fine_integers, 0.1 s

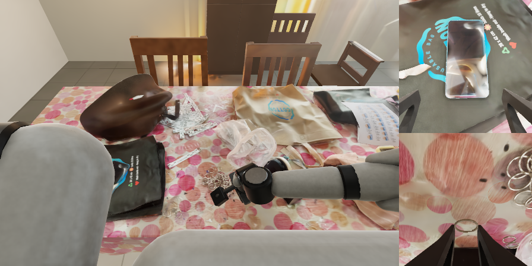R 372 -96 50, 8 -24 -97, 94 35 -1, 24. L 355 426 112, 68 -22 -69, -30 -95 1, 88. Base. Camera 64 61 658, 70 0 -71, 1 -100 0
37249,-9598,4972,16726,24042,-2260,2388,35492,42609,11174,27504,-4188,11652,8828,0,0,0

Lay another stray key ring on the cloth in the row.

36474,-6632,5232,16687,24274,-2003,1802,35497,42619,11152,27510,-4203,11650,9000,0,0,-2
